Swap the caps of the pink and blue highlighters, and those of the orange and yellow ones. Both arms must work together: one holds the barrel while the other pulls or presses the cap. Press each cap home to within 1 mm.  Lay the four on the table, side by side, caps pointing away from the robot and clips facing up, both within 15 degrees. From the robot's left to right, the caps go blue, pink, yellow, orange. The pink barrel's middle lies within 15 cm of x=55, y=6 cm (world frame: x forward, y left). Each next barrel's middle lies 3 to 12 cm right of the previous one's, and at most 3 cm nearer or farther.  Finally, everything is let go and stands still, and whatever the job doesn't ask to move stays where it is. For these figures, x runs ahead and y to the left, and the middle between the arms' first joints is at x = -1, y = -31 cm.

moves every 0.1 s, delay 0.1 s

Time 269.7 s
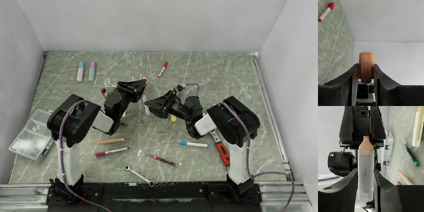C558 R495706379412502547501600497023 L492706407537503593499400503023

R500508488497497499490 L494497504
R500508488498497499490 L495497503
R500508488498497499490 L495497503
R500506490498498499490 L496497503
R499503493 L497498502
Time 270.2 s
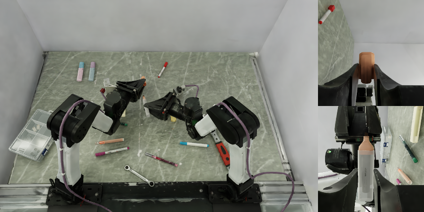C558 R495708377411504545502600495023 L491706407536503593499400503023

R500499498 L499498501
R500498500 L500498500
R501497501 L500497500
R501497501 L500498500
R501498501
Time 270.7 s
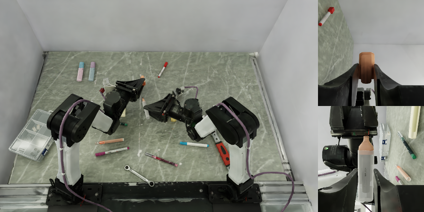C558 R494709375411505544503600494023 L490706408536502593499400503023

R501498501
hold
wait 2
R513500508501501495490 L486500503500496500490
R526501514502501491490 L472500507500493500490
R531503518502501485490 L459500510500490501490
